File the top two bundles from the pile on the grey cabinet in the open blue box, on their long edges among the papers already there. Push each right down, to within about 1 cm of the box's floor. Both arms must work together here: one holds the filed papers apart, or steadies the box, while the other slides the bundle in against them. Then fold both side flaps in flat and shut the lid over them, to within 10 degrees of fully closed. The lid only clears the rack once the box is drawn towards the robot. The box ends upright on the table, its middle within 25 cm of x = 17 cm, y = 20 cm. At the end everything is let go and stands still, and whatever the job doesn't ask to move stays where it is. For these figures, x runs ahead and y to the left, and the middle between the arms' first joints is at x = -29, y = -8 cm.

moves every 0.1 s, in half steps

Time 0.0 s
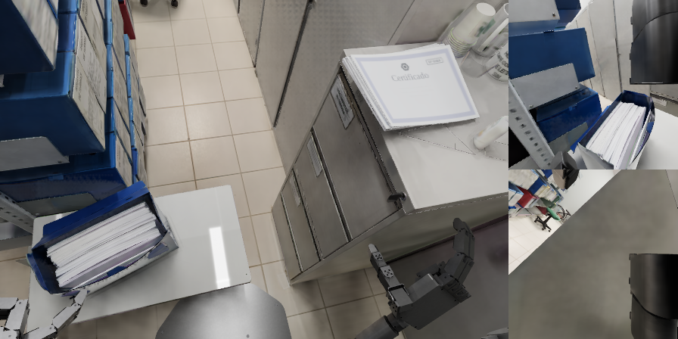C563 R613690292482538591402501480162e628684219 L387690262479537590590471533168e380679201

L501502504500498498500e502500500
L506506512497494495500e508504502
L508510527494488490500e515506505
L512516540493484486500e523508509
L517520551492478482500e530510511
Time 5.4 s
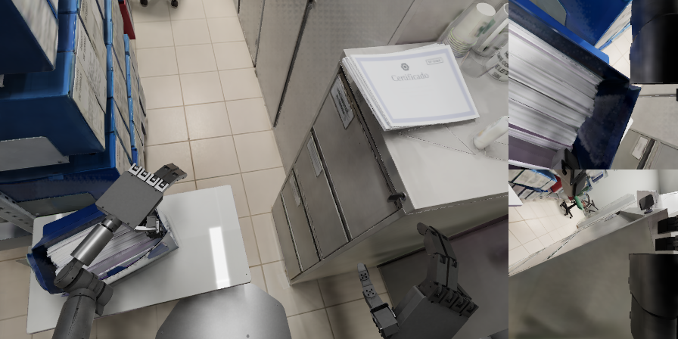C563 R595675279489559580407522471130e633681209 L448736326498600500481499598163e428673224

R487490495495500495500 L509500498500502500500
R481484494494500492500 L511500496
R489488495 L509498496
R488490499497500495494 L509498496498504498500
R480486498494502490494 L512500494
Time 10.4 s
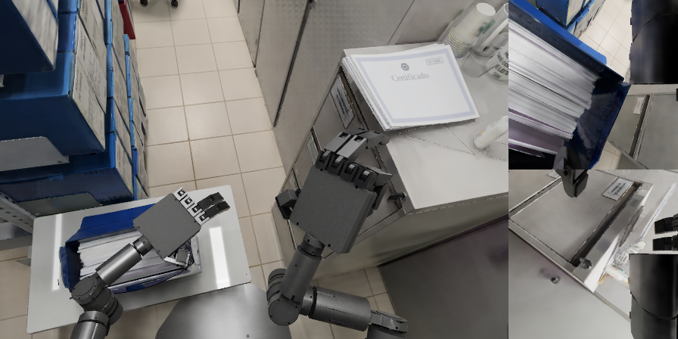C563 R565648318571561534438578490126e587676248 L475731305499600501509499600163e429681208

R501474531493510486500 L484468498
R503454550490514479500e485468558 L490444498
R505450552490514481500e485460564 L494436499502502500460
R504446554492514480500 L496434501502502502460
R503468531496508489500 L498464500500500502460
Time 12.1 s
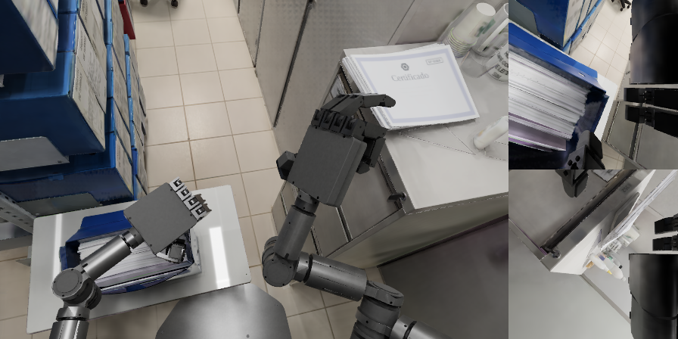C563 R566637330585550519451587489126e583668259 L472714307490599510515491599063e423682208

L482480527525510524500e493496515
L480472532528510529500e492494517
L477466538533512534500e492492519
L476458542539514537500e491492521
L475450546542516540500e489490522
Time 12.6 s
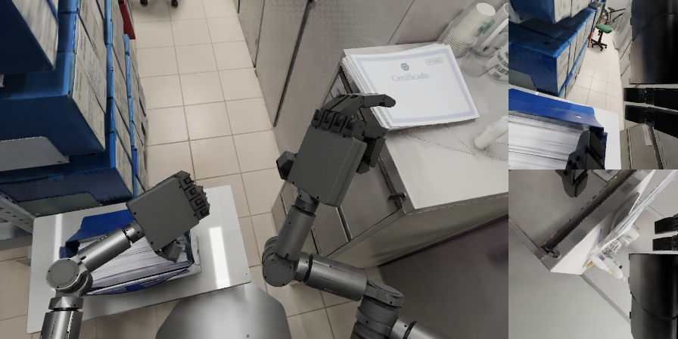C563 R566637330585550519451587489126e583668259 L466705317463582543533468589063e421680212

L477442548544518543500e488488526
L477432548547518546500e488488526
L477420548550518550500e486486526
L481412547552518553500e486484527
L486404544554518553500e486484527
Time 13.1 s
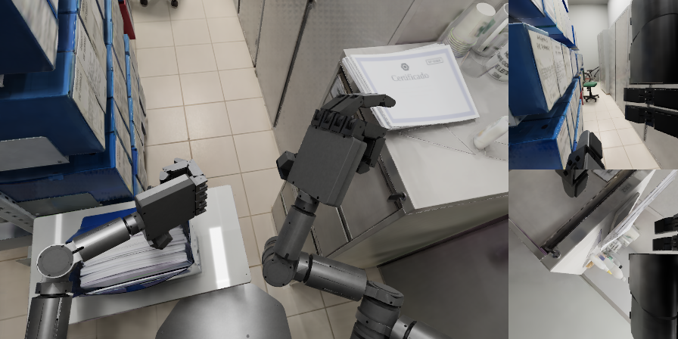C563 R566637330585550519451587489126e583668259 L460684330446528579566456560063e417677219

L491398539556520554500e486482527
L499392533557522556500e486480527
L505390524557520558500e483478529
L511390515556520560500e483478529
L519392508556522562500e485476529
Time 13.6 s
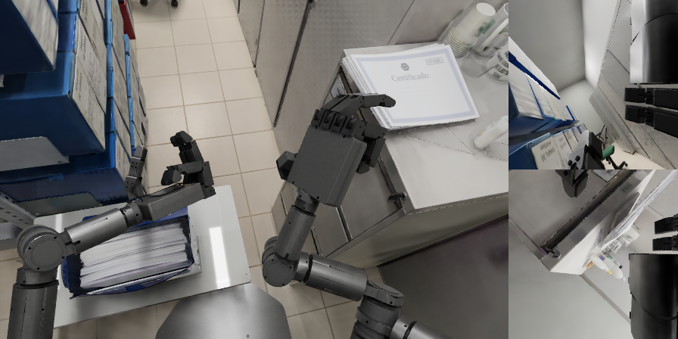C563 R566637330585550519451587489126e583668259 L461654337470455584595481524063e413671227

L522396501556522562500e486474527
L527402492553520563500e486474527
L530412484551520563500e484472525
L533420481551520563500e484472525
L532432476549518564500e484470523
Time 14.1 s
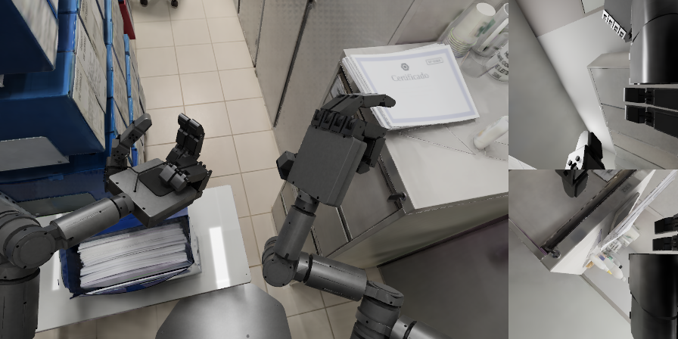C563 R566637330585550519451587489126e583668259 L470630333527417549593535507063e409664234

L530444474545518564500e486470524
L529454474543516563500e487470522
L522464474542514561500e487470520
L518472475538514560500e486470517
L513480478534512559500e488468518
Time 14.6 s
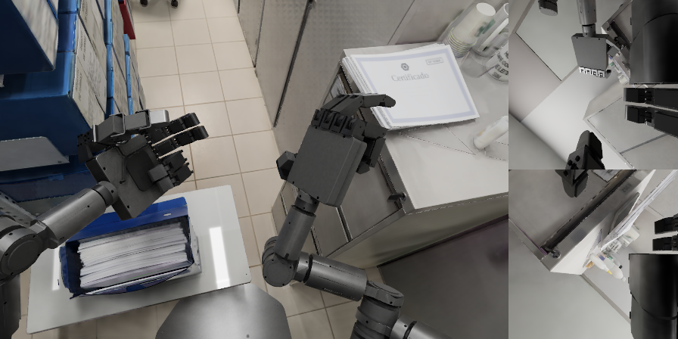C563 R566637330585550519451587489126e583668259 L476620326579439511558579519063e406656239

L506486481530510556500e488470516
L500490484529508554500e489472514
L495492487527506551500e491472512
L490498490522504548500e491474512
L488498491518504545500e491474510
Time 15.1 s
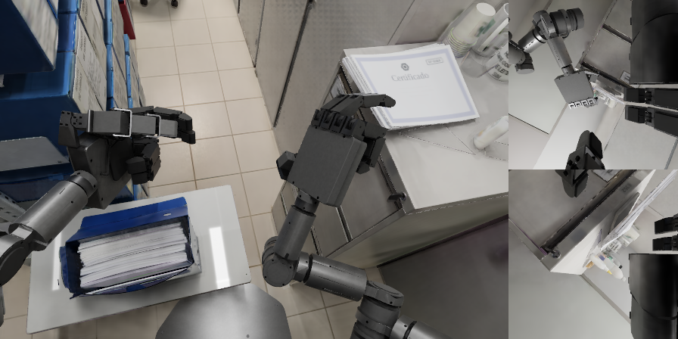C563 R566637330585550519451587489126e583668259 L476619322599485495516591538063e403648242

L485498495517504543500e492476508
L482498496516502537500e492480506
L482496496513500532500e493484505
L482498496510500529500e495484505
L484498498509500523500e495488503
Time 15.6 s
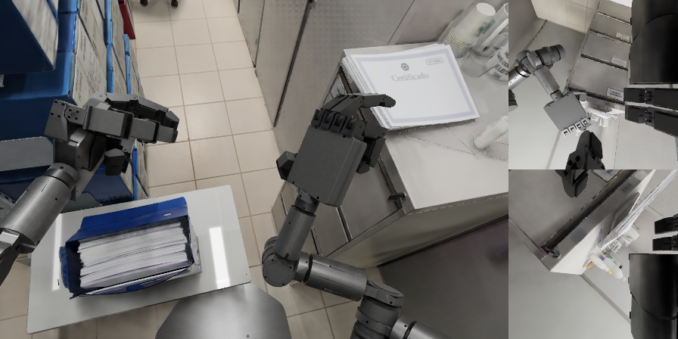C563 R566637330585550519451587489126e583668259 L471619321598518494487586549063e401643244

L488498499508500518500e495490503
L492498498505500513500e498492502
L496498499503500507500e498496502
Le498498500
hold
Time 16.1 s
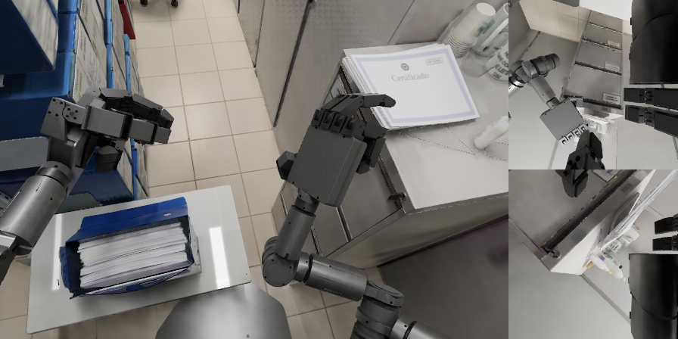C563 R566637330585550519451587489125e583667260 L469618321596527495479583552063e401642245

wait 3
R497500512500498500500e503498507
R491502549498490500500e507490522
R485502593496484501500e515478542
R489500623492484506500e516464557
R499496639491484510500e520454564
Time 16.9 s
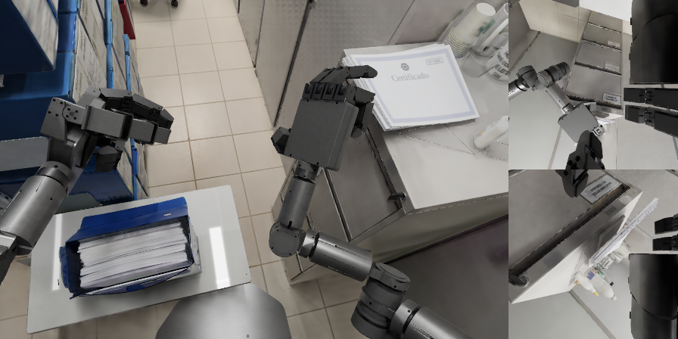C563 R563638353579555527450584478126e586662269 L469618321596527495479583552063e401642245

R515494643492484517500e526448565
R532488632491488523500e528446560
R538482611491492523500e523446550
R534480584495496521500e518454537
R524484548499498514500e510472521
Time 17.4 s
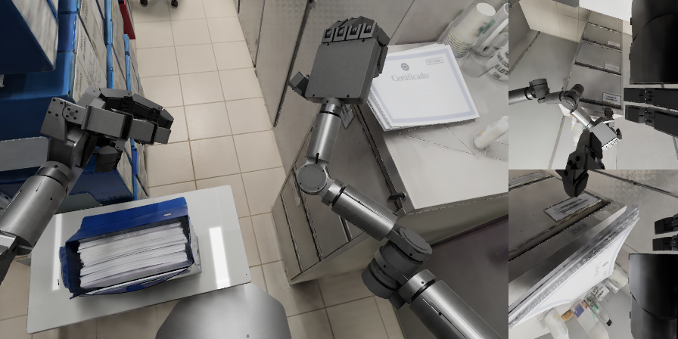C563 R570636382564571529437570467126e591649282 L469618321596527495479583552063e401642245

R511492517e505490507
R503498503
hold
hold
hold
R500512500498500500484
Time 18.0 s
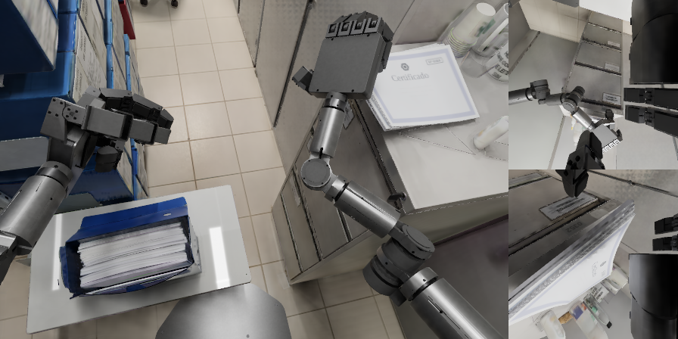C563 R570635384563572529436569467120e592649283 L469618321596527495479583552063e401642245

R500522500500500500484
R500526498500500500484
R500528498500500498488
R502520490500500500493
R505510479498502500495
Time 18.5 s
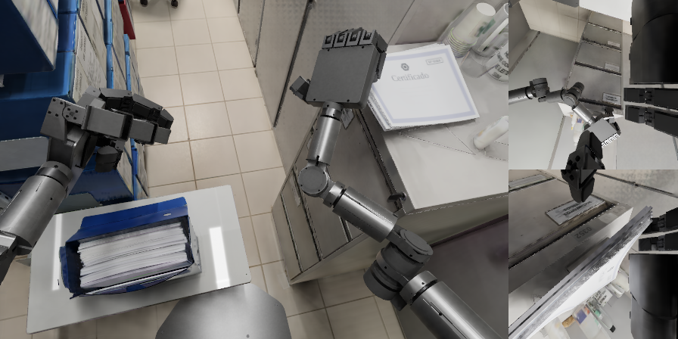C563 R570641382563572529436570467097e593651281 L469618321596527495479583552063e401642245

R501506476
R498502475
R498502475500502498500
R495502476
R494502474502502498500
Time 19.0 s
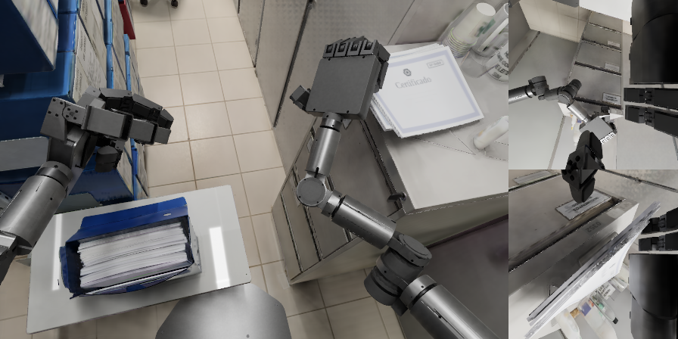C563 R571641375565570528437571469096e594655280 L469619321596527495479583552063e401642245

R494502474502504498500
R496502474
R496500474500502498500
R498502475
R496502474500504498500
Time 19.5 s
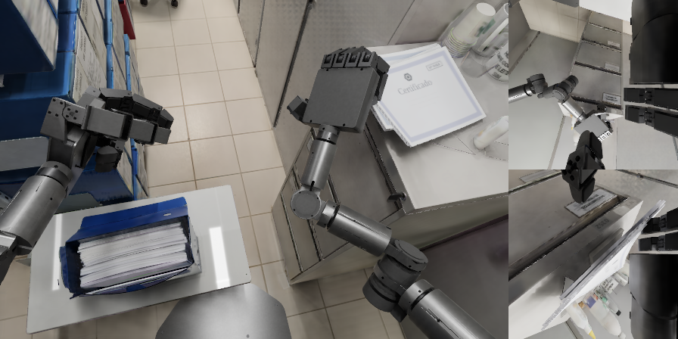C563 R570642368567569527437572471096e593657278 L469619321596527495479583552063e401642245

R498502475
R498502475500502498500
R498502475
R498502473500504498500
R500502473
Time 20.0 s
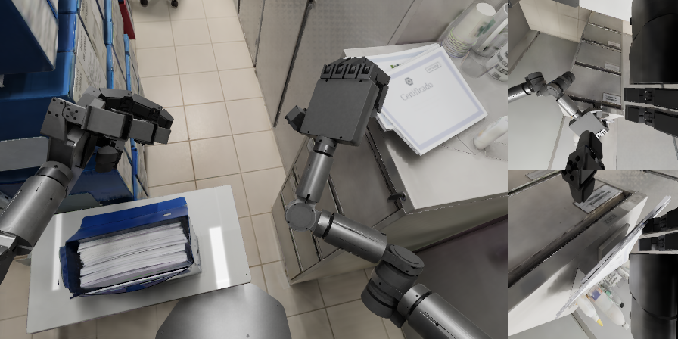C563 R569642361569568525437574474096e591659275 L469619321596527495479583552063e401642245

R499500475500502498500
R501500476
R501502476500502498500
R501502486e501496504
R496490501506496491500e514494511
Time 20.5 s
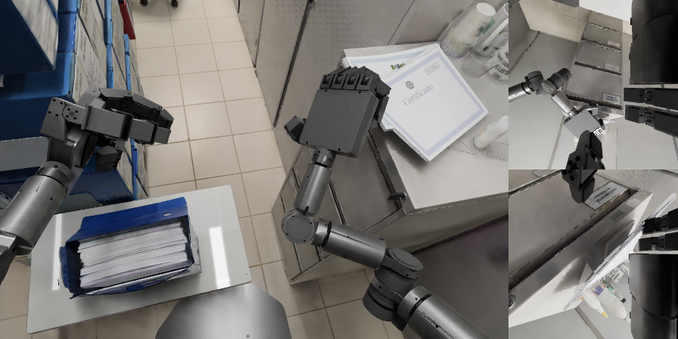C563 R569642355571566525439575475096e593660275 L469619321596527495479583552063e401642245

R490474510511492480500
R502460490512490476500
R516448467514486474500
R513472480509492486500
R505496497
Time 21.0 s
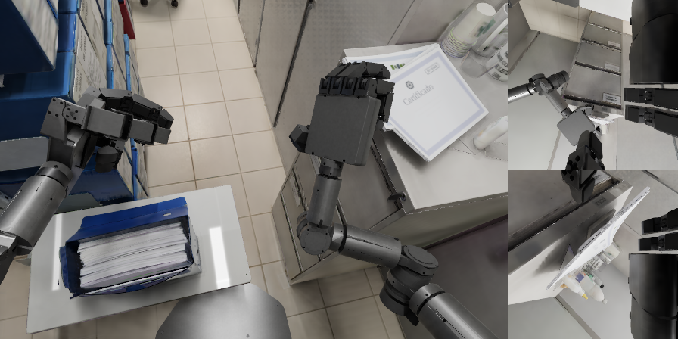C563 R570633352579550537455587479096e603663276 L469619321596527495479583552063e401642245

hold
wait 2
R507506497500498500500e512508494
R526516483501494496500e541530483
R551520466504492491500e574550463
R571516450507492487500e596556446
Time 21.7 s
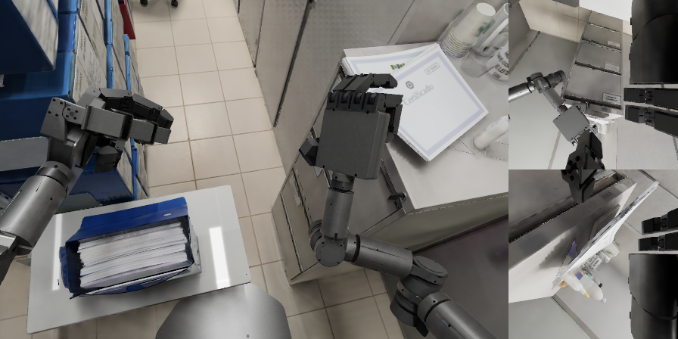C563 R577636347579545543461590479096e612669271 L469619321596527495479583552063e401642245

R580502436509492486500e602550437
R571488438511496486500e589534440
R547488457508500492500e554516459
R518498484e522506483
R504502499
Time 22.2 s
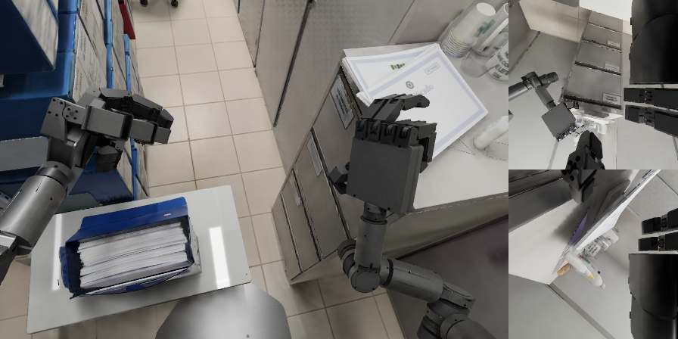C563 R589634336581535547468594485096e628676261 L469619321596527495479583552063e401642245

hold
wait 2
R509502504500500500489
R516506510500500500489
R518506510500500498487
R520506511500500498490
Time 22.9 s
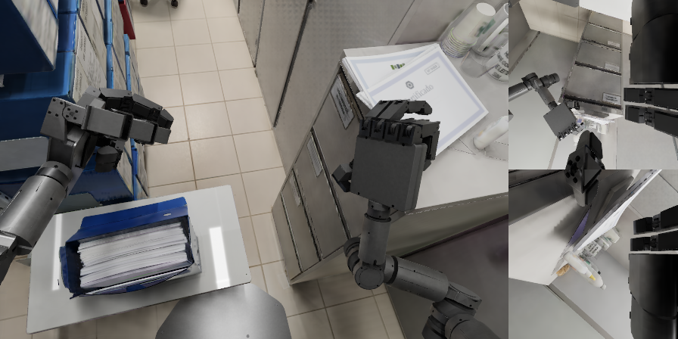C563 R593635338581535548469594485078e631676261 L469619321596527495479583552063e401642245

R520506511500500500487
R518506510500500500489
R518508510500500500486
R520506511500500500489
R520506511500500498487
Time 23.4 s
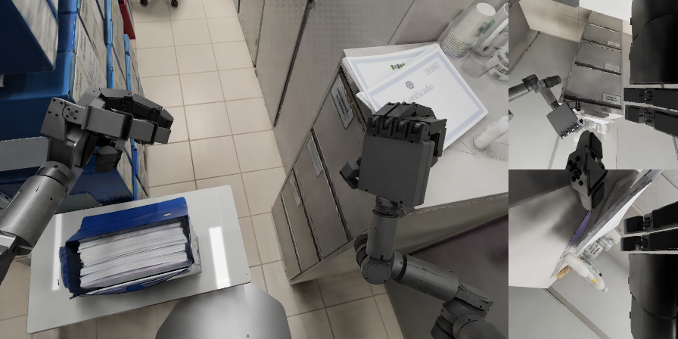C563 R597636341580535549469594484053e636674260 L469619321596527495479583552063e401642245

R520506511500500498489
R513504507
R500500500500500500500
R500500500
R515506505
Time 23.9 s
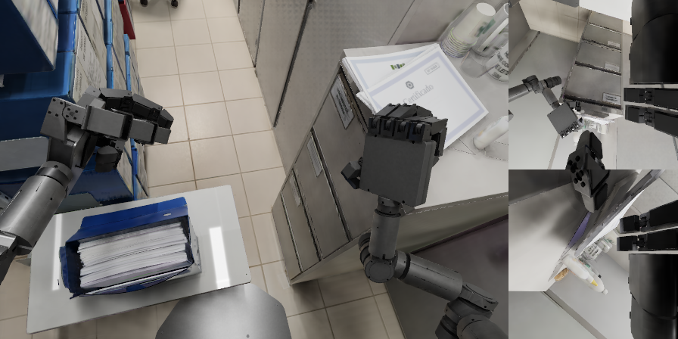C563 R597637341579535551469594484046e638674260 L469619321596527495479583552063e401642245

R506500501
R502502498
hold
R498498498
R496498499
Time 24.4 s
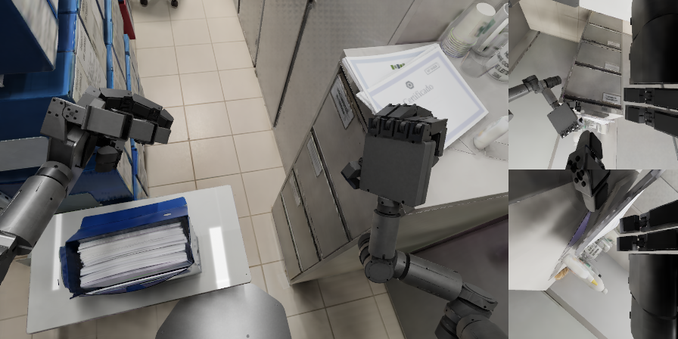C563 R598637341579535550469594484046e638674260 L469619321596527495479583552063e401642245

hold
hold
hold
hold
R500498500498502500480
R502498500498502500480
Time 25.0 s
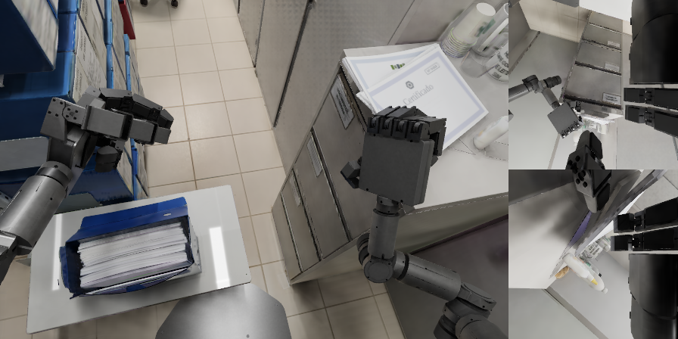C563 R598637341580535548469594484030e638674260 L469618321596527495479583552063e401642245

R504498501500500500493
R506500501
R508500502
R508500502
R506500501500500500474
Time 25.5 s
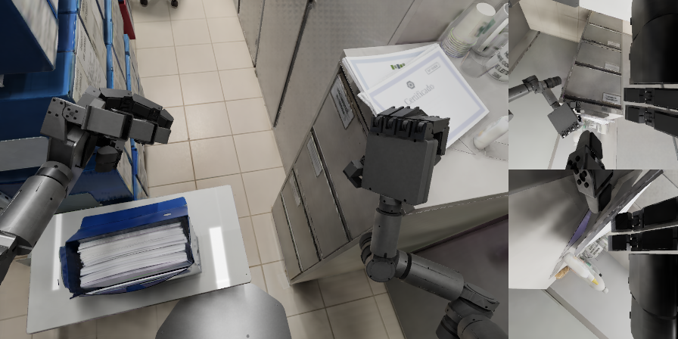C563 R599637342580535549469594484017e639673260 L469618321596527495479583552063e401642245

R502498500500500500474
R500500500500500500493
hold
hold
hold
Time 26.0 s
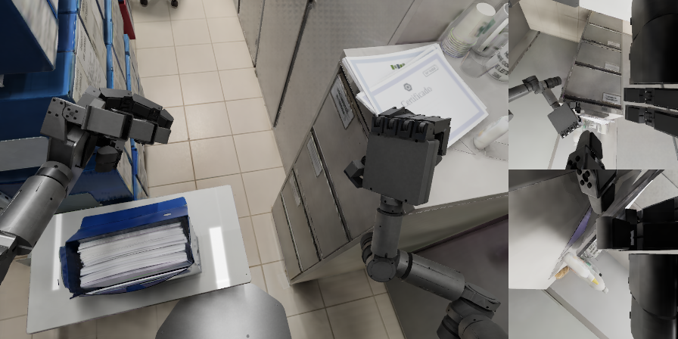C563 R599637342580535549469594485004e639673260 L469618321596527495479583552063e401642245

R486470497507502487497
R471444493514502474497
R467436491516500473497
R467436491519500471497
R483464494510500484498
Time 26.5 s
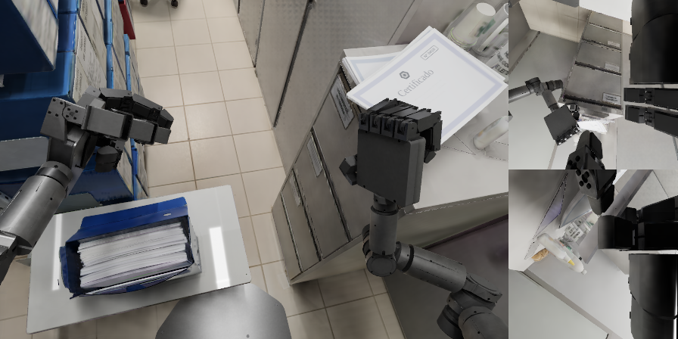C563 R592623340585511552490599496003e639670264 L469618321596527495479583552063e401642245

R498492500
hold
hold
hold
R490500498504498501498e493502503
R461506491510492502498e480502508
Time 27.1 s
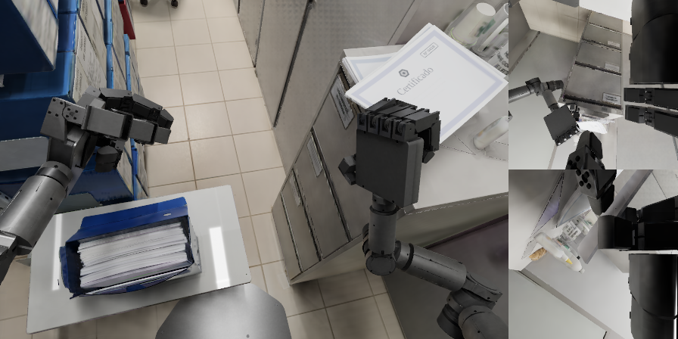C563 R590623339584509553490599499003e638670265 L469618321596527495479583552063e401642245

R422512480516482502498e464504512
R387514466522470501498e451504516
R358514449527460500498e438504519
R336514428531452497498e430502519
R327518405536444496498e425498516
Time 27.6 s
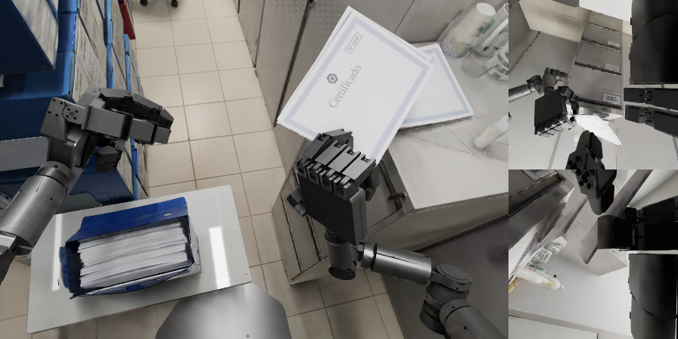C563 R554627325558492581486597519003e624671269 L469618321596527495479583552063e401642245

R330524390535440491498e427494514
R348528384532440487498e434492510
R375530390528446486498e445492506
R410528410521460488498e456492502
R449518445512476492498e473496502
